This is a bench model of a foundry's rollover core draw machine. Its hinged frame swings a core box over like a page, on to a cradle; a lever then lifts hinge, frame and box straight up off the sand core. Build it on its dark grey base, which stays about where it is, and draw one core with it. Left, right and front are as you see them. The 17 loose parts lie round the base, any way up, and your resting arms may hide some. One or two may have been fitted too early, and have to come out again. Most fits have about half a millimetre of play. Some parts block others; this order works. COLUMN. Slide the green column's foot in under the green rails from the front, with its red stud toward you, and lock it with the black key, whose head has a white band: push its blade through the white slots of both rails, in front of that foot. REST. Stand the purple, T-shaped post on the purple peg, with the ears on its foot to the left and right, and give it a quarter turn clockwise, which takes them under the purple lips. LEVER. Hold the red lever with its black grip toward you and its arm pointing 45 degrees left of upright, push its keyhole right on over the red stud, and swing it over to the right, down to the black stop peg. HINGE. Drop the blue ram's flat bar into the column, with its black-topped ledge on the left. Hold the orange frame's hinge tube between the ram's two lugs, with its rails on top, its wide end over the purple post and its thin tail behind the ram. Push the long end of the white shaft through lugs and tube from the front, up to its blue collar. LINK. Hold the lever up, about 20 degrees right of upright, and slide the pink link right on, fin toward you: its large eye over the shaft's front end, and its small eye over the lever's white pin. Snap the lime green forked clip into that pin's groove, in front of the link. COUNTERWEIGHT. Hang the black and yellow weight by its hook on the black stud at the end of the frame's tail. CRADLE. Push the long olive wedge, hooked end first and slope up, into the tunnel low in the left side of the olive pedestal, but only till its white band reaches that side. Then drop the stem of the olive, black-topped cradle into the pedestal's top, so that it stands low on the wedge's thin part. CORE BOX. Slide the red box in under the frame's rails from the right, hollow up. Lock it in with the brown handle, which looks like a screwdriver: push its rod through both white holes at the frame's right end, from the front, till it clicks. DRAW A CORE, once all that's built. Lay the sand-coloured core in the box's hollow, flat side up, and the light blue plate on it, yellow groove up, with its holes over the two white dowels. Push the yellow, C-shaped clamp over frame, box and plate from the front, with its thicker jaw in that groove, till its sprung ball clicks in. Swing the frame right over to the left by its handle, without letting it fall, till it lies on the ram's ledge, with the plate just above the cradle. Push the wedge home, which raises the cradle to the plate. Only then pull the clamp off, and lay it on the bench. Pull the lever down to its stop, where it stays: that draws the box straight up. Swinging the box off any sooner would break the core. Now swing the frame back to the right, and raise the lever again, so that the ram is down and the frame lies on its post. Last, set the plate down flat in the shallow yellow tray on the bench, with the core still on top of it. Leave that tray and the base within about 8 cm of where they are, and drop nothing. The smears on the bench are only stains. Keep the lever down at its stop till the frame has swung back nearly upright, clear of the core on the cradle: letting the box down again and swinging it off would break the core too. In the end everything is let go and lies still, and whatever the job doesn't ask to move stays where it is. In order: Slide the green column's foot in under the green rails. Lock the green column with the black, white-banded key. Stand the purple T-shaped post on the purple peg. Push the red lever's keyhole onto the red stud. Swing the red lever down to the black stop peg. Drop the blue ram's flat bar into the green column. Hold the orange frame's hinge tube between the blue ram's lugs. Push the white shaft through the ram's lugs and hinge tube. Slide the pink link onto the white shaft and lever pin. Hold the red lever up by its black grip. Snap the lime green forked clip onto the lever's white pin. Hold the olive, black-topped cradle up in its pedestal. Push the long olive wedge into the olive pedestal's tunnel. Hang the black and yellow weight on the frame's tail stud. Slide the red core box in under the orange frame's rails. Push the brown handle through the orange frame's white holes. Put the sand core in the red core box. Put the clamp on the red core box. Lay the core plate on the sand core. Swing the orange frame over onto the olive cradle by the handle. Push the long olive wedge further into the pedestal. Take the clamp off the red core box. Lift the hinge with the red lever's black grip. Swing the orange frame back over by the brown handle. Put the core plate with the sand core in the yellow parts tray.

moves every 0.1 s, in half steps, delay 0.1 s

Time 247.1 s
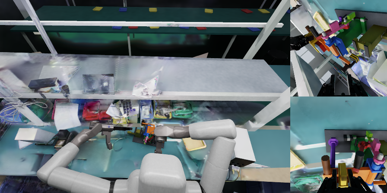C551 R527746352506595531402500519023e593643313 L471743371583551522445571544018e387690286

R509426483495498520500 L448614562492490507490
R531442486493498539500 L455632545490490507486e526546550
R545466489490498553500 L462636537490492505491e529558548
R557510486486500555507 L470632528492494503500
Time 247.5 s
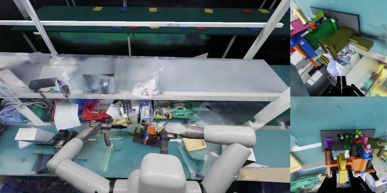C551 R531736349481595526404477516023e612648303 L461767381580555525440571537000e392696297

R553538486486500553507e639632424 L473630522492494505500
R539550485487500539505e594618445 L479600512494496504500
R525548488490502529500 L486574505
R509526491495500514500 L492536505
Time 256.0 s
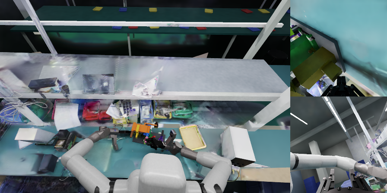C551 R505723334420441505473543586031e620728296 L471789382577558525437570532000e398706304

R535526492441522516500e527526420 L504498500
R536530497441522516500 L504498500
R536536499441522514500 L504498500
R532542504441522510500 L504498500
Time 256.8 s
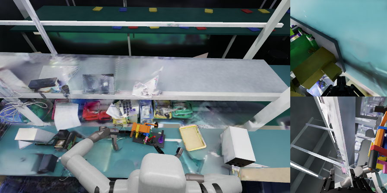C551 R517741337442464573483593532031e626732274 L471789382577558525437570532000e398706304

R519560521446522506500 L504498500
R509544517460516505500 L504498500
R505530514474512504500 L504498500
R503510510488506503500e495510482 L504498498
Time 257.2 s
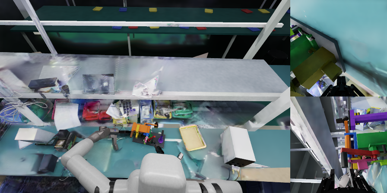C551 R520752340453488587484599505031e626734268 L471789382577558525437570532000e398706304

R500498504e499504484 L504498500
R502496502 L504498500
L504498500
R500496502 L504498500
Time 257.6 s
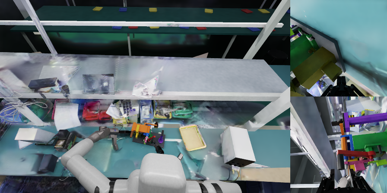C551 R520753340453489588484599503031e625735267 L471789382577558525437570532000e398706304

R500496502 L504498500
R500496502 L504498500
L504498498
L504498500
L504498500
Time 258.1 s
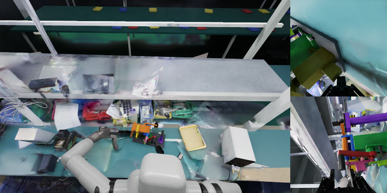C551 R520752341454489588483598503031e625735267 L471789382577558525437570532000e398705304

L504498500
L504498500
L504498500
L486498503
L466498506
L459468521498498502500
L458438535496498506500
L483396541499498510514
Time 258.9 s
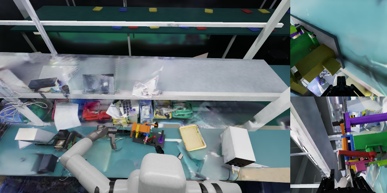C551 R520752341454489588483598503031e625735267 L467783384578558522437571531000e397703304

L499376538501498512507
L516362523501498514506e483462485
L519366515497498518500e487466489
L530368496496500524505
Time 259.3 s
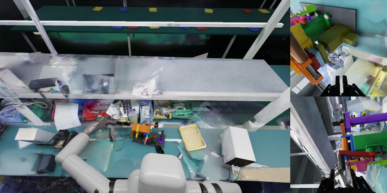C551 R520752341454489588483598503031e625735267 L469759387571568521429565527006e395694303

L533372486496500530505
L541390457493502541509
L546410441490500551506
L541458421484500561508e545394537
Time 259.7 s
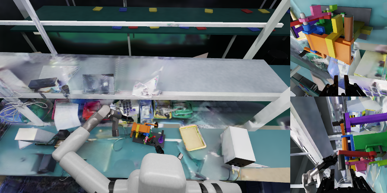C551 R520752341454489588483598503031e625735267 L478739380552584516416549522015e398682306

L532490414483500567505e563392546
L518534415483502565500e574412549
L507562429486502557500
L497562454489498541500
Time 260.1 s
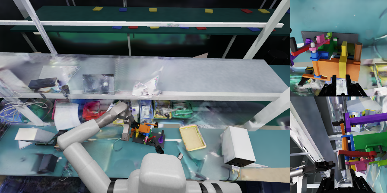C551 R520752341454489588483598503031e625735267 L484744363512599503402512518019e409667315

L498546470492500527500
L493524492497498514500e531476512
L494508500e516480501
L491498509
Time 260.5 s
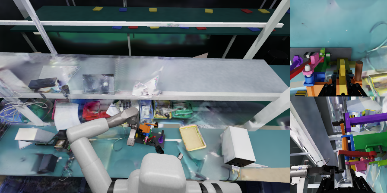C551 R520752341454489588483598503031e625735267 L484750359501600500402501518019e416663319

L495498508
L494498506
L494498506
L494500504
L496500504
hold
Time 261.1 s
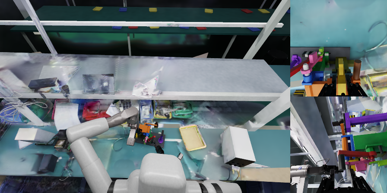C551 R520752341454489588483598503031e625735267 L484750359500600500402500518019e417662319

hold
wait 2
L500514502
L498530502
L500544498
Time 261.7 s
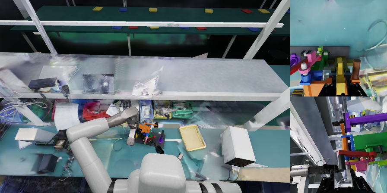C551 R520752341454489588483598503031e625735267 L483752360500600501402500517019e417662319

L502550496e513502509
L502546494e515498509
L496538496
L500522496498500500480
